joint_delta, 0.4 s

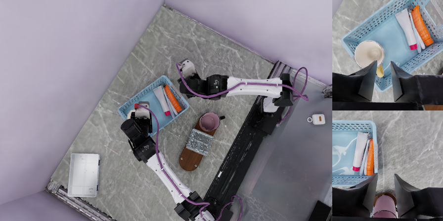R joints 26 102 93 -55 27 42, 389 -176 177, 56 -23 -80, -38 -93 1, 37. L joints -21 125 113 -39 26 28, 490 54 156, 39 -62 -68, -85 -53 0, 32. Camera 337 130 1233, 8 -15 -99, -86 -50 1

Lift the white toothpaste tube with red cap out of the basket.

R500500500500500500501 L501505502497499503499
